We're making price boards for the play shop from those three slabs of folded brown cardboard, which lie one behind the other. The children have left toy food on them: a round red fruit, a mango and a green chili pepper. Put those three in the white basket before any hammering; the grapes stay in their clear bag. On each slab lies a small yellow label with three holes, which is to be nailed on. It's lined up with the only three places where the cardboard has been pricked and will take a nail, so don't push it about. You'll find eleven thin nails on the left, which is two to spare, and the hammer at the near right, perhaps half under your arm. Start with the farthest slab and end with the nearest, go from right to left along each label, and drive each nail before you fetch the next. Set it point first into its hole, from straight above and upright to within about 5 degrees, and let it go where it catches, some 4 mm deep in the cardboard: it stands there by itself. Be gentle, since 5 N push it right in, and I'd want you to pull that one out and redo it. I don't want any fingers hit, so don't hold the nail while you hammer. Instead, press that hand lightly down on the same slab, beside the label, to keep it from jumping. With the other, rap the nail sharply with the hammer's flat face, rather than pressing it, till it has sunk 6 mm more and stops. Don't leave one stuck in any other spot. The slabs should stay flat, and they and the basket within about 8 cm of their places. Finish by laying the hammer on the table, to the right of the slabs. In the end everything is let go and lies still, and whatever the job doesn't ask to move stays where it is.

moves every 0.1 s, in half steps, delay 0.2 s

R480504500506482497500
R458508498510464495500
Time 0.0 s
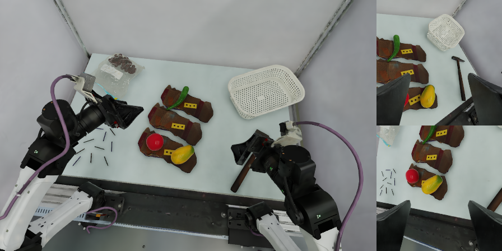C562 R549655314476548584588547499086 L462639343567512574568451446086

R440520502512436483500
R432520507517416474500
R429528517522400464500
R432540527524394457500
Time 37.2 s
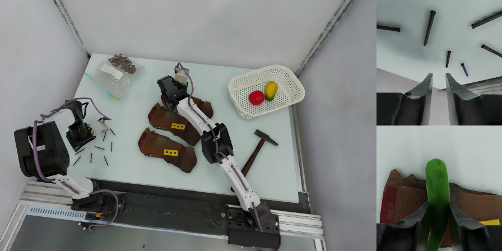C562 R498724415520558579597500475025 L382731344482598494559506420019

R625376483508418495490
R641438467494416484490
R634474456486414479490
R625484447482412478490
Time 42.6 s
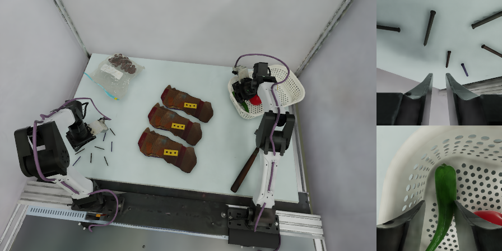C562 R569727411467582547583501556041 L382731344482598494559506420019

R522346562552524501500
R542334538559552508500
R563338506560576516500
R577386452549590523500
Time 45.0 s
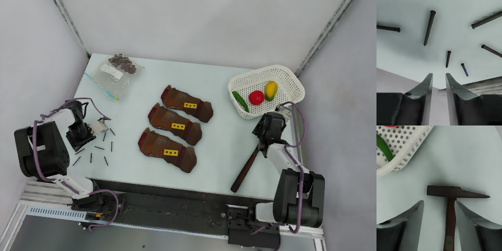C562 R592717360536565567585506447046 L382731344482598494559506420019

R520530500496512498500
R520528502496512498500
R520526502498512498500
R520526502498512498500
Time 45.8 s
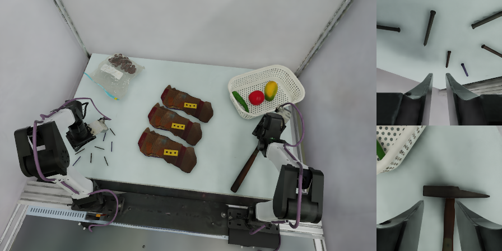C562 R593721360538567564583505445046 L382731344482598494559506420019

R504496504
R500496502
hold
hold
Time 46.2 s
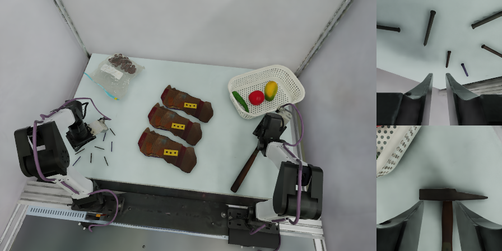C562 R594722360541566563582505442046 L382731344482598494559506420019

hold
R499506494496498500500
R499510492494500503500
R499512490494500503500
R499516488492500503500
R498522484490500503500
R496522484490500503500
R498526482488500503500
R498526480486500503500
R498524482488500503500
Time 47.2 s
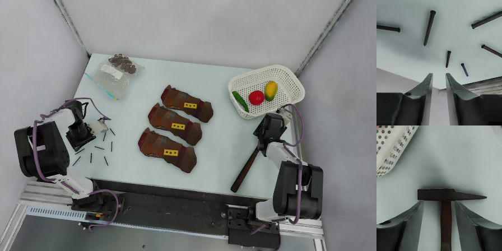C562 R595723359541567562581504442046 L382731344482598494559506420019

R498526484488500503500
R497526486488498503500
R497524486488498503500
R497526486488498503500
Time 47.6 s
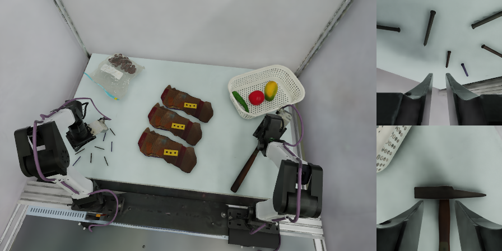C562 R595725358541568560581503441046 L382731344482598494559506420019

R495526486488498503500
R495524488490498503500
R495524488490498503500
R495524488490498503500
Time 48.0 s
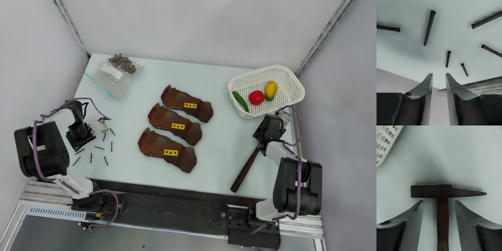C562 R595727358541570558581502441046 L382731344482598494559506420019

R495522488490498503500
R495522488490498503500
R495520488490498503500
R495520488490498503500
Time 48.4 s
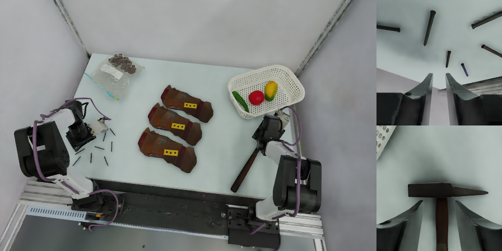C562 R595729357541572557581501441046 L382731344482598494559506420019

R495522488490498503500
R495522488490498503500
R495520488490498503500
R495520488490498503500
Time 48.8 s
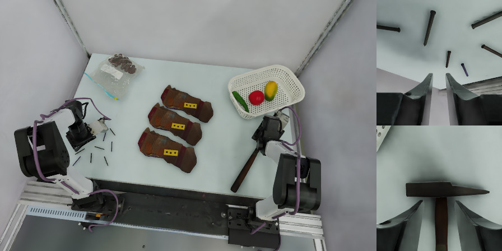C562 R595730357540573556581500441046 L382731344482598494559506420019

R495520488490498503500
R495520488490498503500
R495520488490498503500
R495520488490498503500
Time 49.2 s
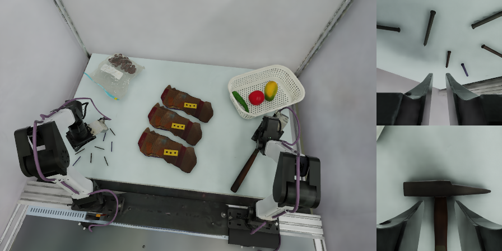C562 R595732356540574554581499441046 L382731344482598494559506420019

R495520488490498503500
R495520488490498503500
R495518488490498503500
R495518488492498503500
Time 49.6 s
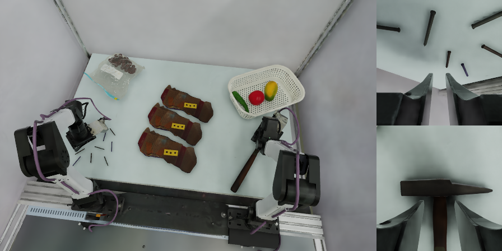C562 R595734356540575553581498441046 L382731344482598494559506420019

R495520486490498503500
R495524486490498503500
R494526484488498503500
R494530483486498503500
R500500500500500500500
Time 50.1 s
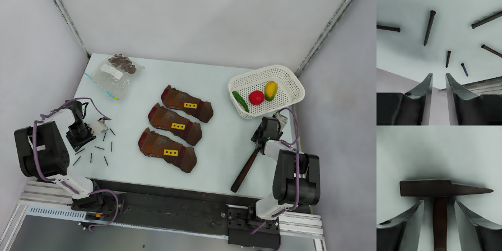C562 R595734356540575553581499441046 L382731344482598494559506420019

R500500500
hold
hold
R500500498500500500460
R500500498500500500460
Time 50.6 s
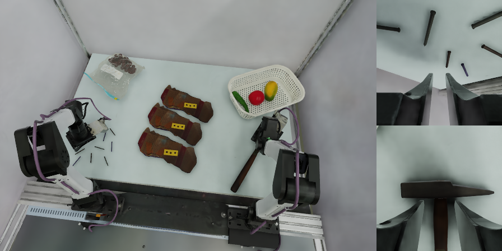C562 R595734356540574553581499441046 L382731344482598494559506420019

R500502498498500500466
R498502500500500500482
R498500500500500500481
R498502500500500500481
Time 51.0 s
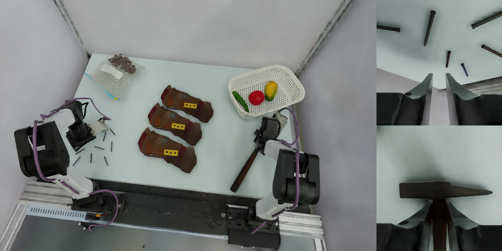C562 R595734356541574553581498441020 L382731344482598494559506420019

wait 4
L502500504
L507502507500502500500
L511502509
L513502513500504500500
L513506509
L509508507498502500500
L504510504496500500500
L504512502
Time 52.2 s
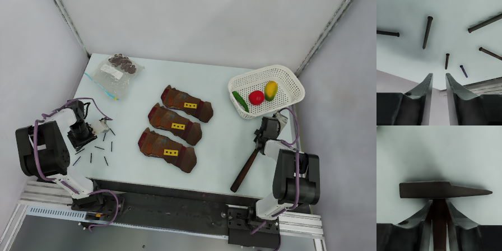C562 R595734356541574553581498441020 L384732344482598494558506418019

L504510502496500498500
L504508504
L504508504496500500500
L504510504
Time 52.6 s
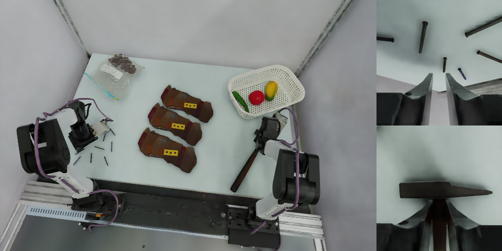C562 R595734356541574553581498441020 L384733343483598491558503418019

L504510502496500498500
L504510504
L502508504498500500500
L502510504498500500500
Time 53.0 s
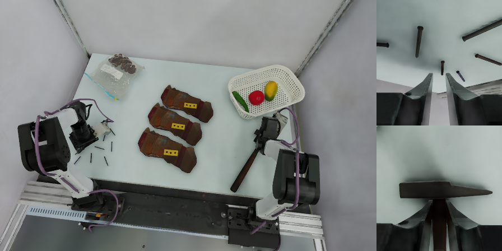C562 R595734356541574553581498441020 L384735343483598489558501418019

L502510502496500500500
L504510502
L504510504496500500500
L502510504
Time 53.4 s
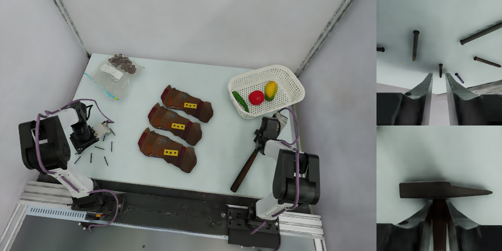C562 R595734356541574553581498441020 L384736342484598487557499418019

L502512504496500500500
L502510504
L502510504496500498500
L500500500500500500500
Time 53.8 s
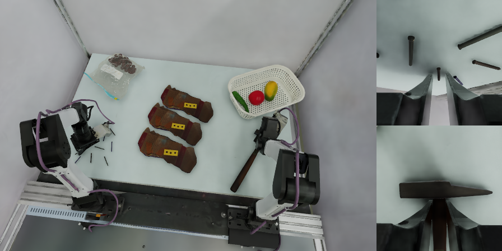C562 R595734356541574553581498441020 L384737341484598485557497418019

hold
hold
hold
L500500500500500500481
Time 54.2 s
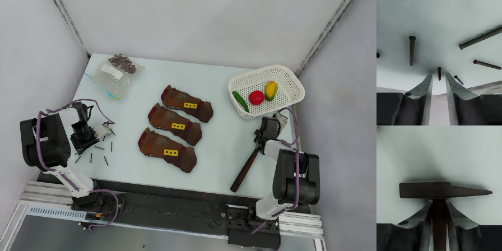C562 R595734356541574553581498441020 L384737342484597484557496418019

L500500500500500500481
L500500500500500500489
hold
hold
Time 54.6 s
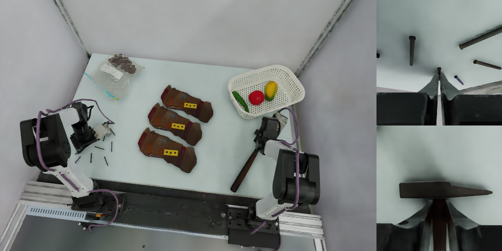C562 R595734356541574553580498441020 L384737342484597484557496418002

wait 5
R494488499 L513484509510498497499
R486474499498500498490 L524466520517496492499
R471452511495486488490 L557444548534496480499
R454430523492472481490 L588426573547498469499
R447416536489450471490 L623416606556502454499
R453406549490436461490 L646410630563504445499
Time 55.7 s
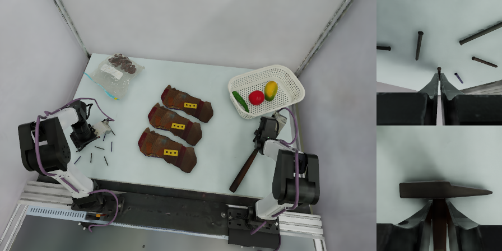C562 R592733355541575551582494443020 L389732346489599496558503418002

R466396560499432454490 L657410635560506440499
R469392568505430451490 L660410630558510438499
R465388574511430453490 L662408628556512436499
R462382578517430452490 L662404630558512436499
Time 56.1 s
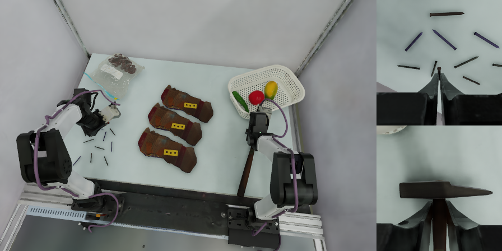C562 R584729358536576555592480467020 L406722360510598519556510418002

R456380581521430454490 L668398630558514434499
R452376581527430453490 L672392629559516432499
R446374584532430455490 L674384629559518428499
R443370586536428456490 L676382629559518426499
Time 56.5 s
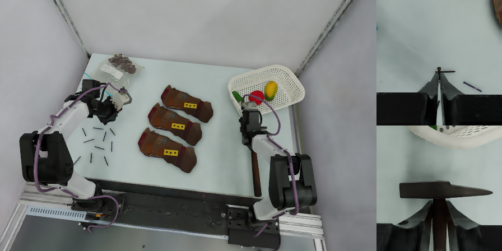C562 R578724363530572563593462498020 L428713374536586537554513417002

R438370583540428456490 L675384621559520424499
R436372579542426457490 L677384615556520422499
R433374571544426457490 L673398595553522424499
R432378563546426459490 L669416577545522427499
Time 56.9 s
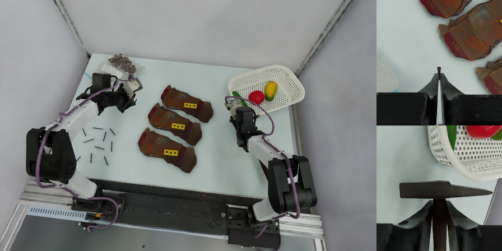C562 R569716370519563575578444527020 L453702391565557551553515416002

R430382558548426459490 L655446557535522434499
R425380556550424463490 L643470540528520439499
R421374554557424464490 L617512528513514454499
R417368553561422466490 L599542520503508468499
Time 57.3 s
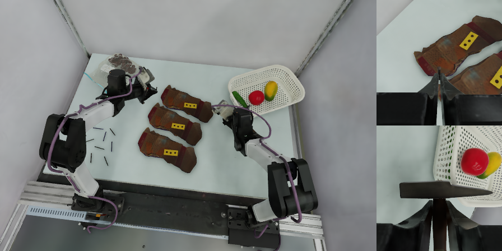C562 R562713373505556583560432542020 L473698399580531551550513414002

R415364549565422469490 L582546516498506480499
R412362545567420471490 L572538515497506486499
R412360541572420475490 L558510520503504490499
R413360537574420476490 L551488527509502491499
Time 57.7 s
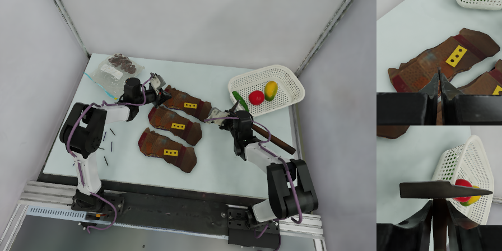C562 R553709376482546587532419550020 L488713400586525545546500411002

R419366532574422480490 L537478526511500491499
R426372528575422482490 L529482523511500493499
R434388527571426485490 L520482520511500493499
R438400522567428487490 L518482518512500495499
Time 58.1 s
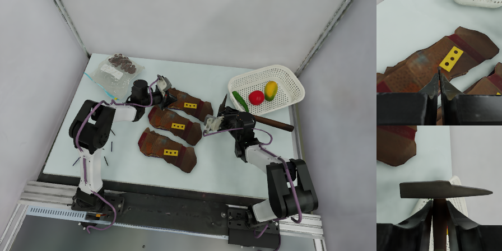C562 R545703377459534584513410543020 L492716401587525543545498411002

R444406522563434491490 L518474516513500493499
R448402523564440493490 L518470518513500493499
R455394529562446498490 L518470518513500493499
R459384534564452497490 L518470516513500493499
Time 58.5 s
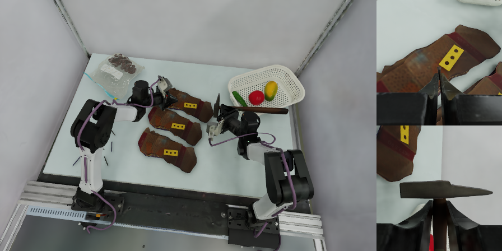C562 R540705379438527574500406534020 L493717401587526543545497411002

R467386534560458500490 L518472516513500493499
R473394529556464500490 L516474514512500495499
R476406525550468499490 L509480511508500495499
R480414522546472499490 L503488506
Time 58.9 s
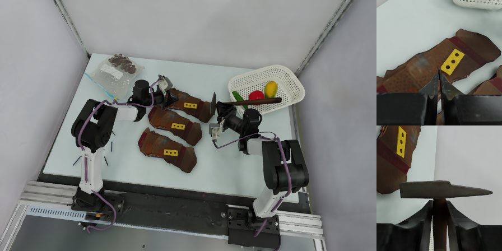C562 R536704382426519565497403525020 L494716402587523543545499411002

R484418522542478498490 L498496502
R488420521540482498490
R492424519536486498490 L498506498
R494426519534488499490 L498506498
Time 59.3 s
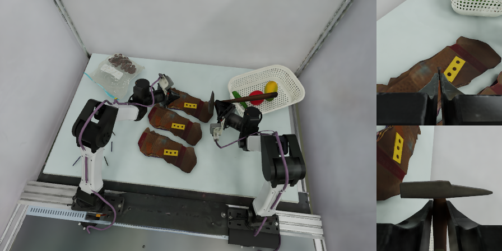C562 R535704384422515560497402521020 L495713403588520544545501410002

R496424517534490499490 L496506498
R496420517534490499490 L498506498
R494418517536490498490 L498506498
R494418517536490498490 L498506498
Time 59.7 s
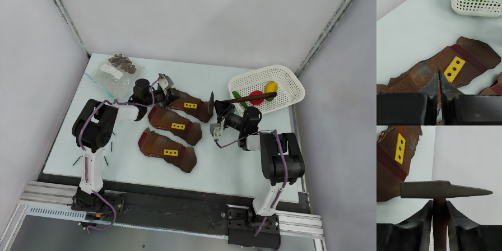C562 R535705384421515559497402521020 L495713403588520544545501410002

R496418517536490498490 L498506498
R496418517534490499490 L498506498
R495422515532490499490 L498504498
R497442506526492497490 L498504498
R496466498516496498490 L498504498
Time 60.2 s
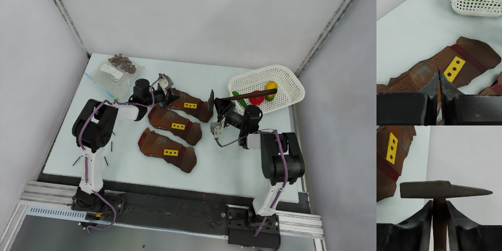C562 R534701386420512559497401515020 L495713403588520544545501410002

R498484496506498499490 L498504498
R500490498 L498504498
R500496498 L498504498
R502496498 L498504498
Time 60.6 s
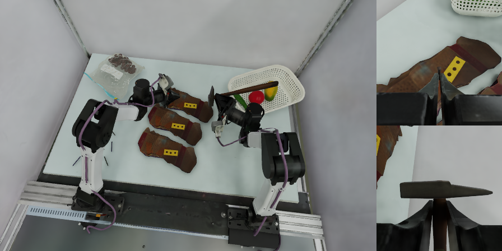C562 R534696387418507557496400506020 L495713403588520544545501410002

R502496500
hold
R502504500
R502510500
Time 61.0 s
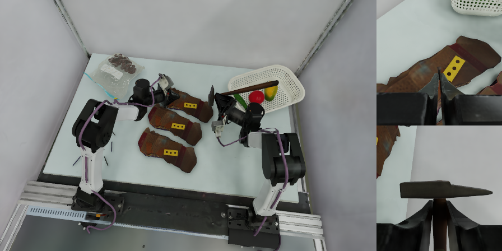C562 R534694386418506557496400504020 L495713403588520544545501410002

R502510500
R502510500
R502508500
R500506500
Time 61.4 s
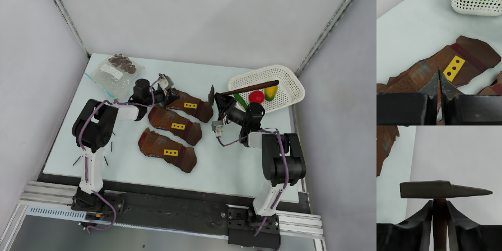C562 R534695386418506557496400505020 L495713403588520544545501410002

R500504500
hold
hold
hold
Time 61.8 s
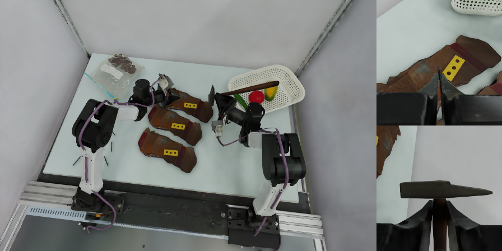C562 R534695387418507557496400506020 L495714403588521544545501410002

L507486505506498499499
L513474509510496497499
L533472511512494495499
L557470508513496493499
L577476504513498493499
L585484505513498493499
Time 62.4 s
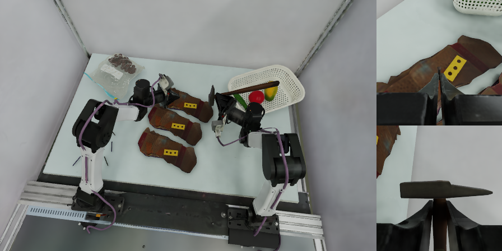C562 R534695387419507558496400506020 L496714403587521546546501411002

L575488510511498493499
L564490514511498493499
L550488515509500493499
L544488514509500493499
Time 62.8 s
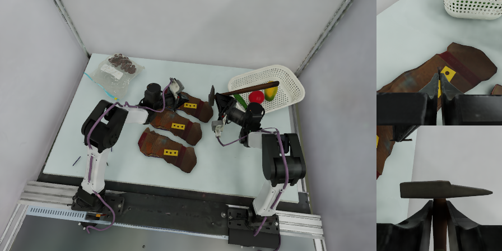C562 R534695387419507558496400506020 L508717401587521544545502411002

L537486510509500493499
L533482509509500493499
L529480509509502493499
L525474511509500493499
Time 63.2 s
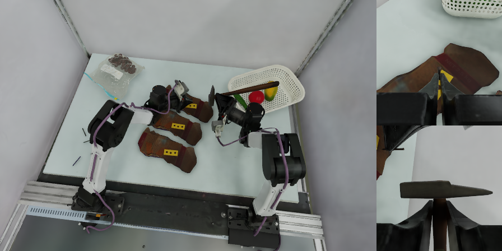C562 R534695386419507558496400506020 L511721400587522544545502411002

L521474512509502493499
L519474508507502493499
L519474508507502493499
L519472510507502493499
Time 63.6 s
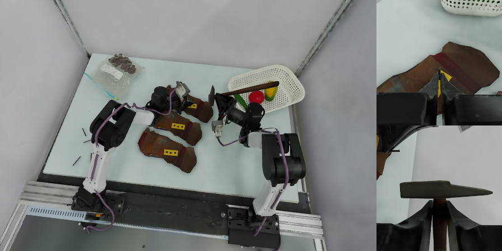C562 R534695386419507558496400506020 L512722400587522544545501411002

L519472510509502493499
L519472510509502493499
L519472510510502495499
L517472508508502495499
L513478505506500495499
L506488501
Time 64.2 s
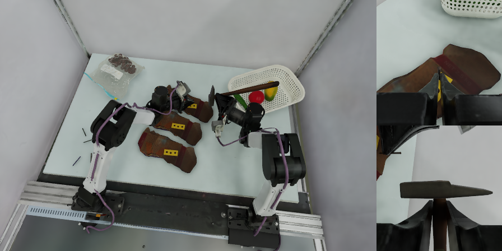C562 R534695386419507558496400506020 L513721401587521544545502411002

hold
hold
hold
hold
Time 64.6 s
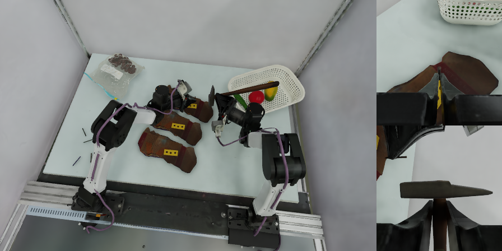C562 R534695386419507558496400506020 L515719402588518544544503410002

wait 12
L497502494
L497502488
L497502488
L499496492
L504486498
L504482500
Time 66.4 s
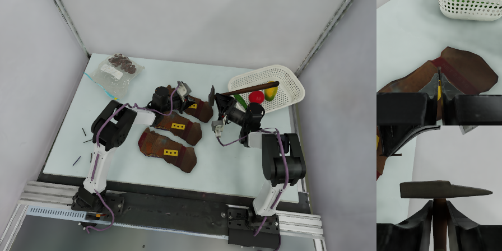C562 R534695386419507558496400506020 L514721400588520544545502411002

L504486498
L504490498
L504492498502502500499
L504498498
L504502498
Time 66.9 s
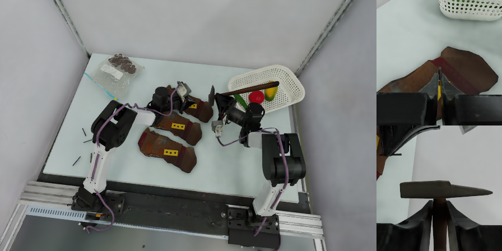C562 R534695386419507558496400506020 L514721401588519544545502411002

L504504498
L504508498
L504510496498502500499
L502514496
L502518496
L502520496496502502499
L502524496
L502528496
L502532496494502505499
L502532496494502505499
L500530496494502505499
L502530496
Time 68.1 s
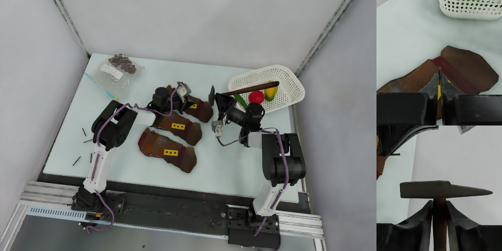C562 R534695386419507558496400506020 L514722400588520544545502411002

L502532496494502505499
L500530496
L502526496
L502520498
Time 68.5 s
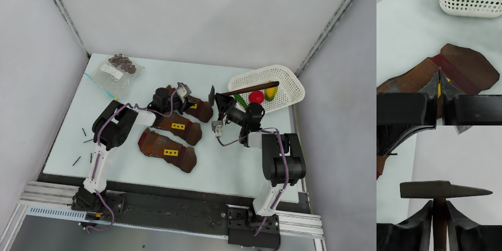C562 R534695386419507558496400506020 L514724400587521544545501411002

L500520498
L502520498
L500518498
L502514498
L502512498
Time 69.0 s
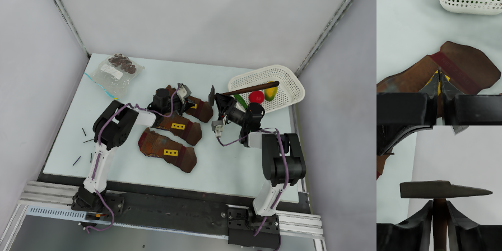C562 R534695386419507558496400506020 L513725400587521544545501411002

L502512498
L500510498
L500504498
L500502496
